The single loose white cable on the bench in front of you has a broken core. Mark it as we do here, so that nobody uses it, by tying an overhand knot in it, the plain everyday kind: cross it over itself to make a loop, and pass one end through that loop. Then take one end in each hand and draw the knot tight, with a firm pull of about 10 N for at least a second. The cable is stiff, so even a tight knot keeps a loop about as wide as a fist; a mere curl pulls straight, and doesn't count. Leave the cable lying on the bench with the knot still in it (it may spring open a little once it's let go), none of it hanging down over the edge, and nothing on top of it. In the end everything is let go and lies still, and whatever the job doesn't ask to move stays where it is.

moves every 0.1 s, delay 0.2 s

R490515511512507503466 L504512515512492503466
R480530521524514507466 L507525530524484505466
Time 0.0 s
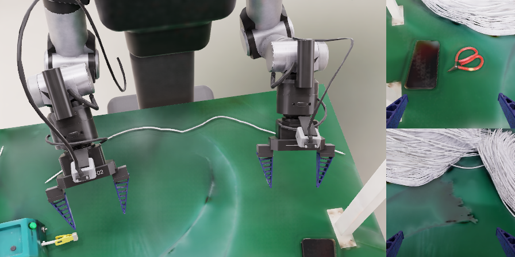C559 R450732331527556422406500467104e423729433 L555737353500560420400499499104e548730459

R481533524528515506480e495490462 L505524531525482508480e511494471
R481533524528515504500e421463446 L505525531524482510500e568478481
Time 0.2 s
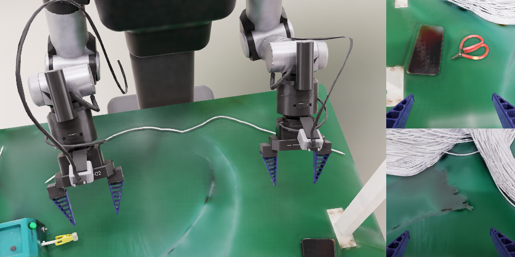C559 R446736335519567428403500475082e423728430 L557741358505570429401497490082e548730456

R478531522526518503500 L506524530522480510500
R470536528529523505500e418435448 L508527535522476510500e592448490
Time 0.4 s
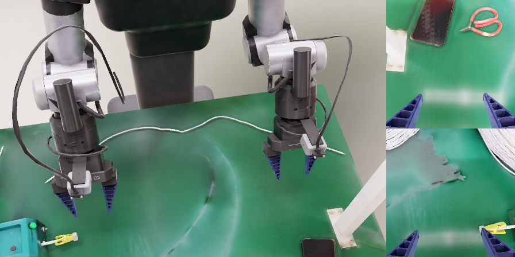C559 R444743339510580441401502486071e419725422 L557746364508582443403492475071e554727451

R467533529526530503500e447445461 L507525536520470511500e562457492
R467526525521535502500e471462476 L507522534517466510500e538469494
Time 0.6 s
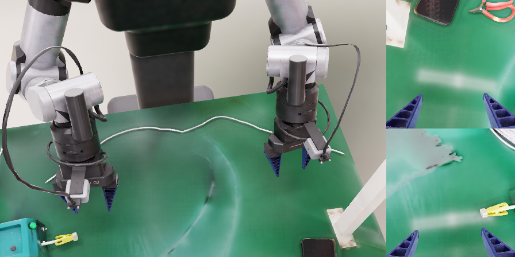C559 R442748343505588453400504497071e403716413 L557750369508589455408489462071e570721449

R477519520514533499500 L503517527511467508500
R483515517510531498500 L499513521507470506500
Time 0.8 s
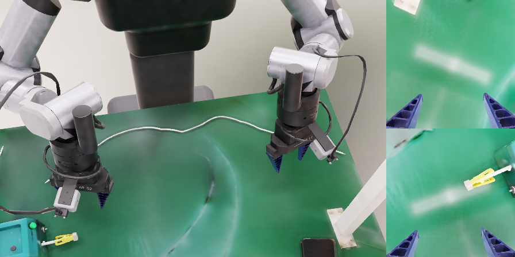C559 R435754349495595470402502521071e394707406 L558755376508595469421488440071e581714448

R485513516507532497500e491494502 L495511520505470506500e509492503
R485511515505533497500 L497510518504470505500
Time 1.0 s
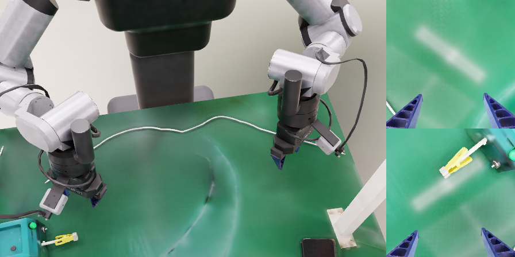C559 R431758354490598482413500550071e391703405 L558759382509598480444488418071e585710448

R487510516505532497500 L496508516502471504500
R488509515504533497500e491500509 L494508517502470504500e504497506
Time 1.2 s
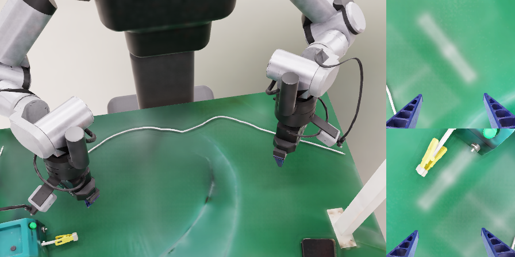C559 R428760356489598487424500565071e390703405 L558760385510598484460489409071e586709448

R488507513503533497500 L494507516502471504500e505496505
R488507513502533497500 L494507515502471503500
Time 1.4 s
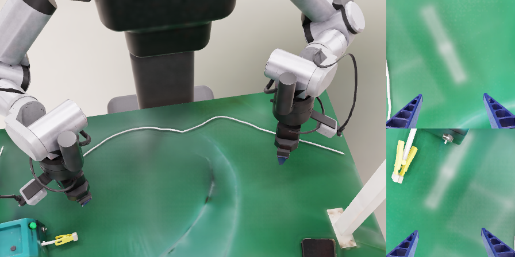C559 R426762360489599494448499585071e388704408 L557762390510599488488489401071e586709449

R489507514502533498500 L494507515501471503500
R490506514501533498500e487498515 L493506515501471503500
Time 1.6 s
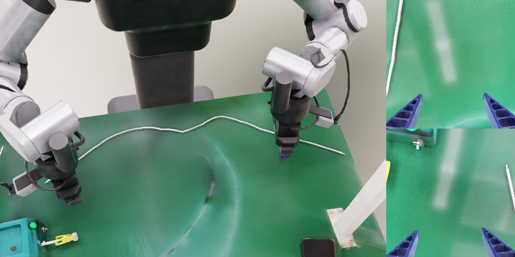C559 R423764363490599498471499596071e387705411 L556764393509599492511491401071e586709451

R490505513500533498500e486497516 L493506515501471503500e503499508
R488505512500533498500 L494506515500471503500
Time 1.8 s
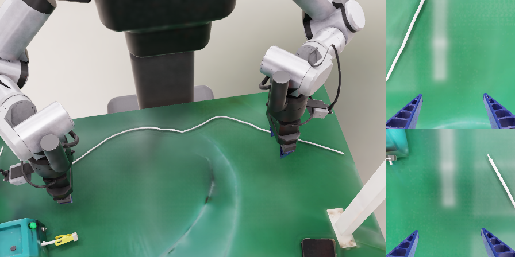C559 R422765365491600501490498599071e386705413 L555765395509599493528491404071e586710452

R490506513500533497500 L494506515500471503500
R490506513500533497500 L493506514499471503500e498503512
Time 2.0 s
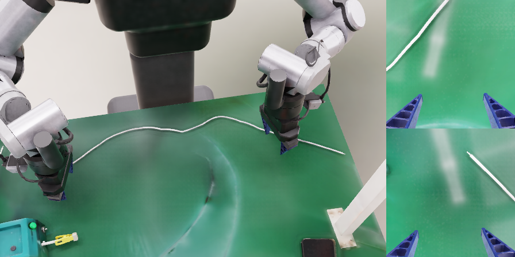C559 R419766367493600503515498599071e383705417 L553766398508600496549492413071e586710453

R490506513499533498500e488497522 L493505513499471502500e498503513
R490505512499533498500e485493522 L494506515499471502500
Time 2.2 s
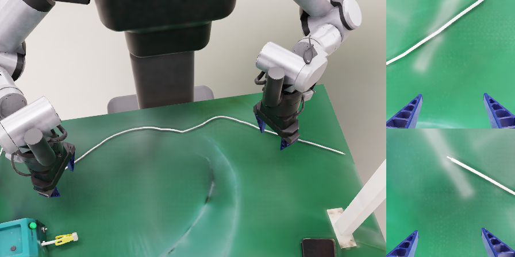C559 R417767370496600504539498592071e382706422 L552767401506600497567493426071e585712456

R489506514499532498500 L493506515498471503500
R490506513499532498500 L493506515498470503500
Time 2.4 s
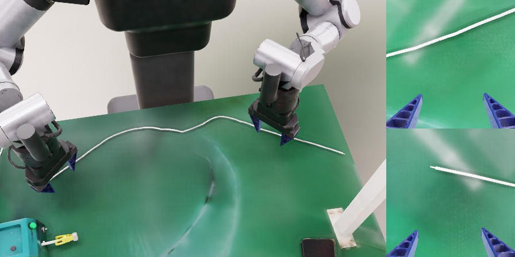C559 R415768372499600504561498579071e380706427 L551768404506600497582494443071e584713459

R490506513499533498500 L493505514498470502500e496503516
R490505512498533499500e494497526 L493505514498471502500e496502515
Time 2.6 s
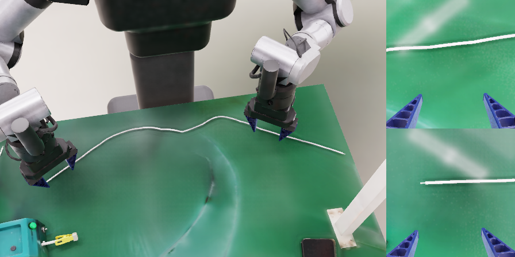C559 R413769375501600503579497562071e379707432 L549770407504600497593495464071e582715463

R494503508499518499500e491493514 L496504509499485501500
R498501504 L497502504500497501500
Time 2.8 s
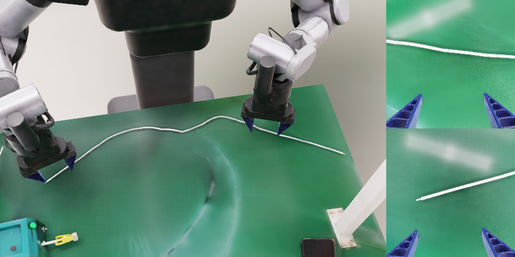C559 R411771377503600502592497539071e379708437 L548771409504600496599496486071e581716466

L500500500
hold
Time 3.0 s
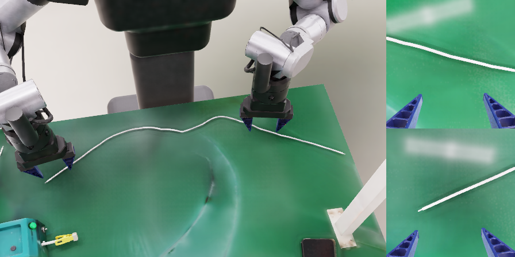C559 R410771379504600501595496531071e378707440 L547771411503600496600496494071e580716468

hold
hold
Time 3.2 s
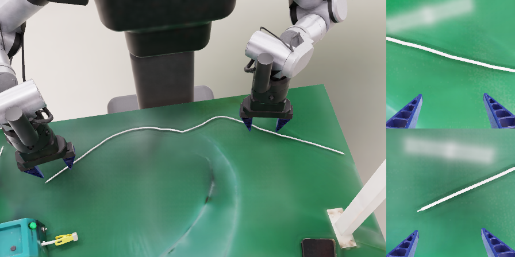C559 R410771379504600501595496531071e378707440 L547771411503600496600497494071e580716468

hold
R504502505499511500469 L497502503498489501469
R508504510499522499469 L495505507496479502469
R511506515499524498482 L492506510496476503482
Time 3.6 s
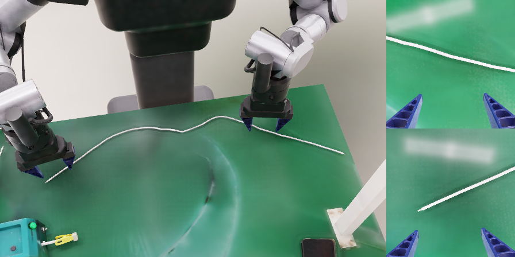C559 R410771379503600501596497528065e378707441 L547771411503600495600497498064e580716470

R509505513499524499500e501500517 L493506510496476503500e486504523
R510505514499524499500e499498515 L493506510495476502500e480505526
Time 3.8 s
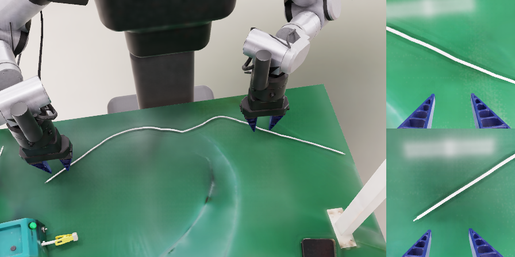C559 R412772381504600499599496510042e380709444 L546772412503600492599498515041e577718474

R510506514498523500500 L493506511495476501500
R512507515499524499500 L491506511496476501500
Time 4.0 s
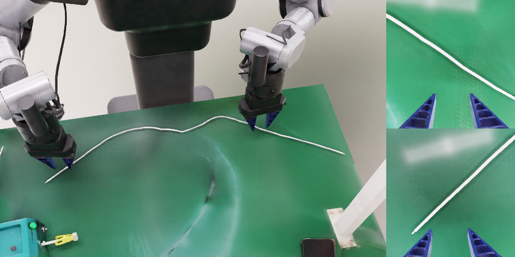C559 R414773383505600497599495491040e381710448 L545774414503599489594501533040e573719479

R511506515499524499500 L492506510496476500500e449509530
R510506513499524500500 L492507510497476500500e439509528
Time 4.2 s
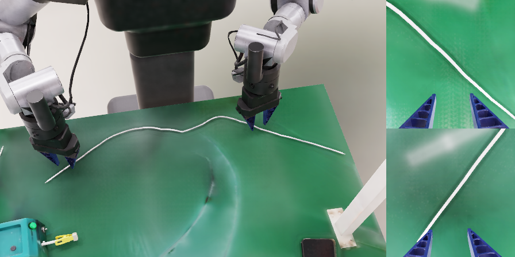C559 R415775386504600495596495473040e383712451 L544775416505599486586503550040e567720485

R510506513500524501500e543524520 L493507512498475500500
R508507511501523501500e551526515 L495508509501476498500
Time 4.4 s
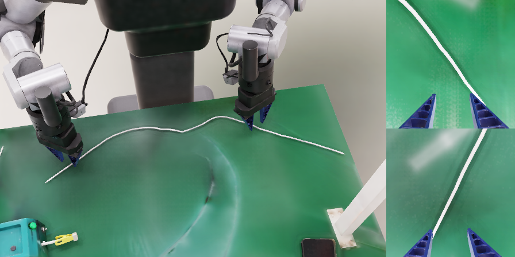C559 R417776388503600493589494455040e388715455 L543776417508598484576504565040e557722490

R508507509502524501500 L495509507503476498500e442505497
R503504505502514501500 L497506504502486499500e459502498
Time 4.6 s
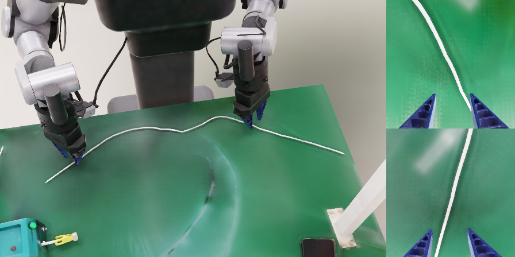C559 R418777391500600493580495440040e397720459 L542777419513598484563504578040e546723493

R504501501e512504501 L498503503502496500500
Re506502501
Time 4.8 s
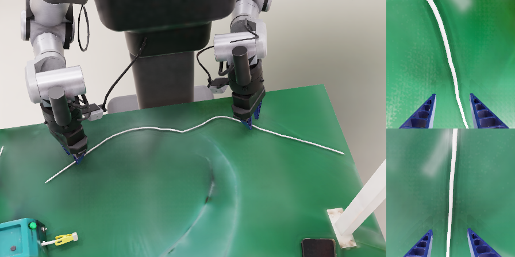C559 R419779392498600494570497429040e404723460 L541778420516598488551502586040e537724492

hold
hold
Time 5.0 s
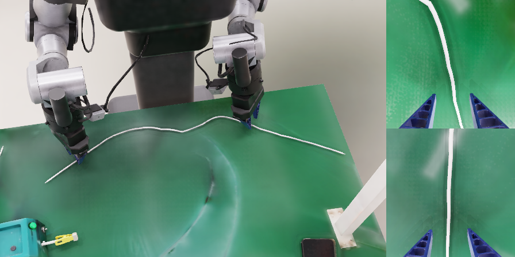C559 R420779393498600495569497428040e406724460 L541779421516598489549501587040e534724492

hold
R500503501500500501480 L500502500500500500480
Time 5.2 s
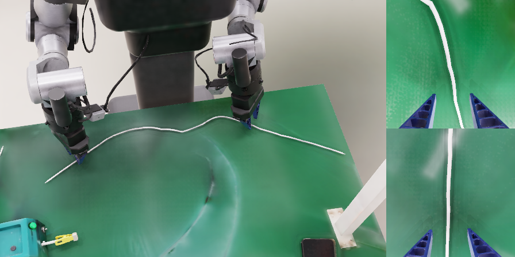C559 R420779393499600495569497428040e407724460 L541779421516598489549501587040e534724492

R500505501500500501480 L500505501500500500480
R502506502501500501489e518505503 L499506502501500500489e493498503
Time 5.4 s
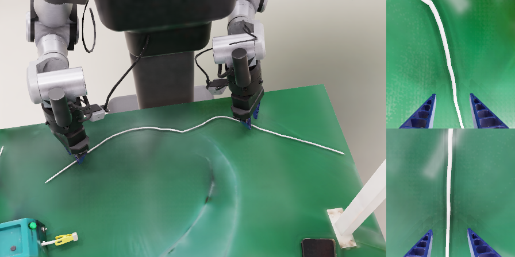C559 R419779392498600495569497428036e407724460 L541779421516598489549501587035e534724492

R501506502e521506502 L499506503e492499502
R502506501501501500500 L499506502
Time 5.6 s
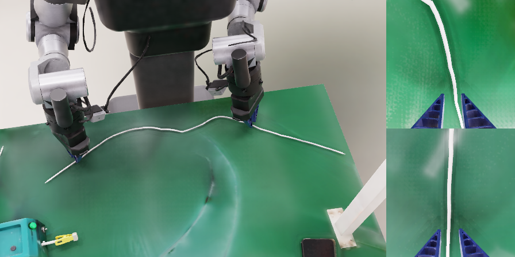C559 R419780393496600495570499428021e409724461 L541780421516598490549501587020e533724492

R500505501 L500505502
R501502500 L500503501
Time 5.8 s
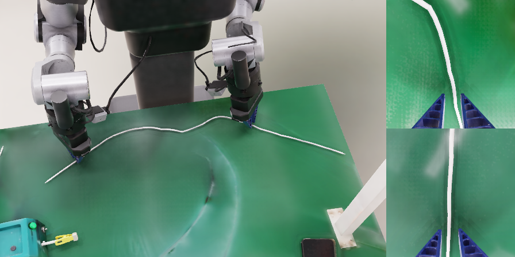C559 R420781393497600496569499428021e412725461 L541781421516598490549501587020e532724493

hold
hold
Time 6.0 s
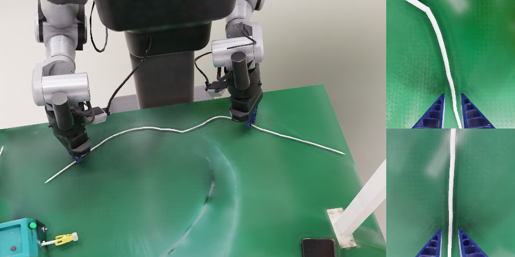C559 R419782393496600496569500428021e412725461 L541782421516598490549501587020e532723493

hold
R501501501
R501502501 L500502501
L500501501
L500501501
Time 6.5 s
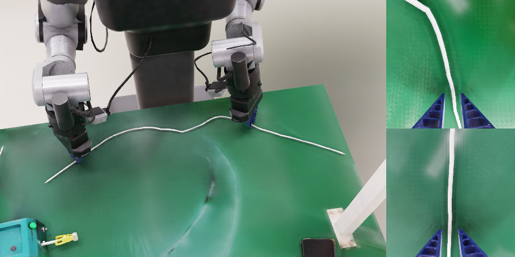C559 R420782393496600496569499428021e412725461 L541782421516598490549501587020e532723493

hold
hold
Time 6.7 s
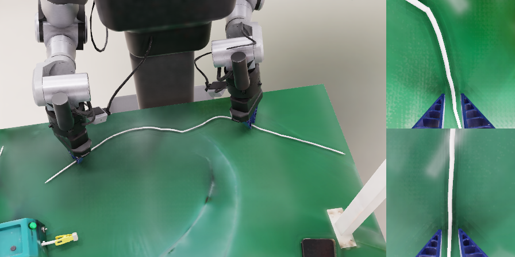C559 R420782393496600496569499428021e412725461 L541782421516598490549501587020e532723493

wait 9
R500501500501500500479 L500501501501500499480
R500501500501500500479 L500500500501500499480
R501499500500500500492 L497500499500501500492
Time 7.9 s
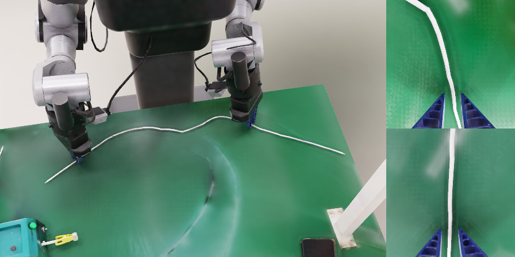C559 R419782393496600496569500428015e412725461 L541782421517598490549500587014e532723493

R501498498 L497500499
R501498498
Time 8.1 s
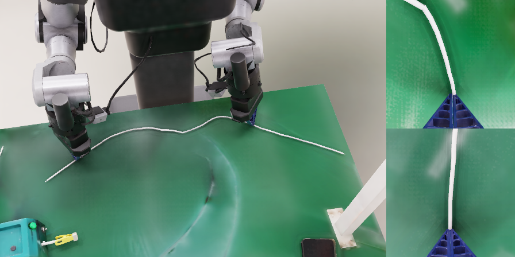C559 R419782394496600497569501427003e412725461 L541782421517598491548500587003e532724493

R501498498
R501499499
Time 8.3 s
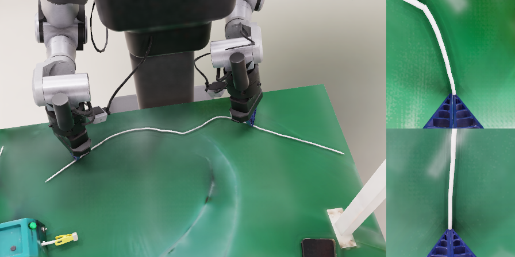C559 R419782394496600497569500427003e412725461 L541782421517598490549500587003e532724493

hold
hold
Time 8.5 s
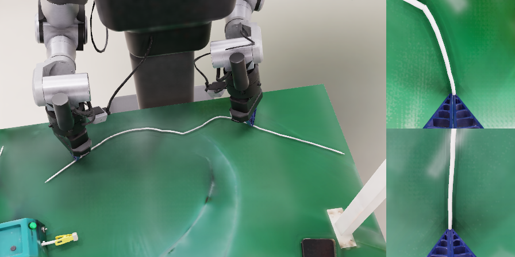C559 R420782393496600497569500427003e412725461 L541782421517598490549500587003e532724493

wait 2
R503493495499492499498 L502494492498511502497
R506486490498484497498 L504488484496523504497
R506484486498482498498 L507484480495526502497e527501498
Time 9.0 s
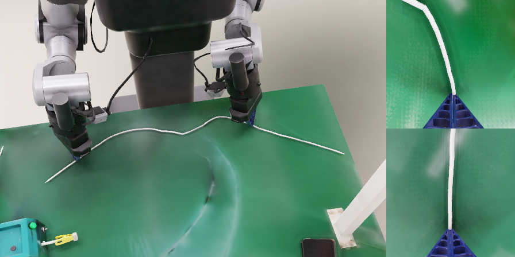C559 R420781393496600496571500429003e412725460 L540782421516598490552500585003e534724493

R504486486498483499498 L505485480496525501497e529502493
R506489487499482500498e476493479 L499486481497526501497
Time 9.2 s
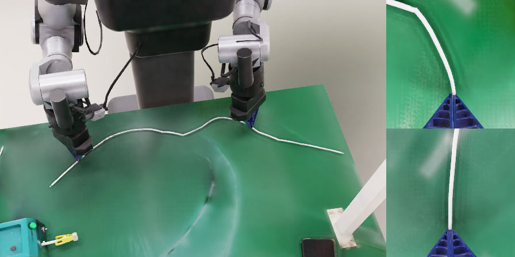C559 R422778391500600495579497439003e408725458 L540780418510598485568504574003e539724493

R508491486500483501498 L498487482498527500497
R508492486500483502498 L495488483499526499497
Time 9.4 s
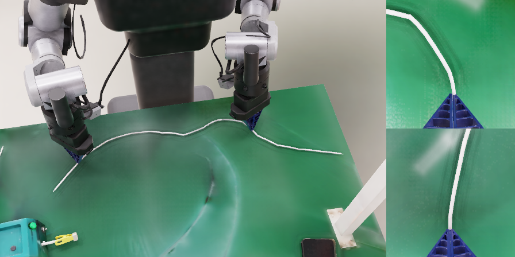C559 R423776388501600494586496449003e402723454 L540777414505598482581507559003e545724491

R508493487500484502498 L494488483500526498497e535501471
R508495488501484502498 L491489484500527498497e534499469
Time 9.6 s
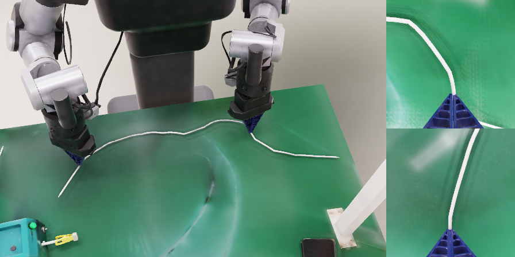C559 R425774385501600494592497461003e397721449 L538775411500598481591508541003e551725487

R507496488501484502498 L490491483499527498497
R507496488500484501498 L487493484499527498497
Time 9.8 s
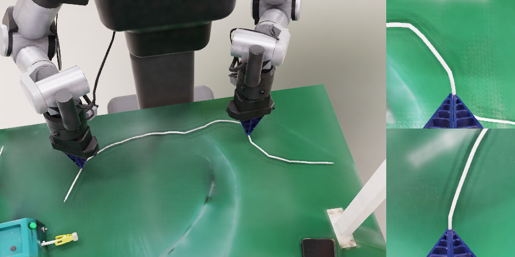C559 R427772382500600494597498475003e393720442 L536772407497598482598506516003e559725479

R508496489500485501498 L486493485499527498497
R508497489500485501498e487487476 L484494485498527498497e523493468
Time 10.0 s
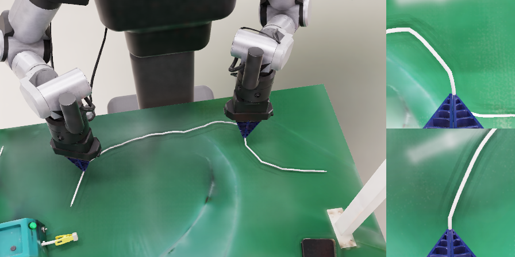C559 R428771380500600494599499483003e392719439 L533771405495598482600506501003e562725475

R508497490501485501498e484484475 L483495485498527498497e525490467
R506498490500485501498 L482497485498528498497
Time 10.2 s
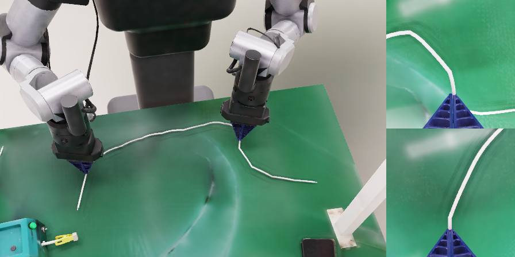C559 R431771378501600494600499495003e391717435 L530770402492598483598505481003e566724469

R508499490500485500498 L481497485497527499497
R508499491500485500498e490485479 L480498486497526499497
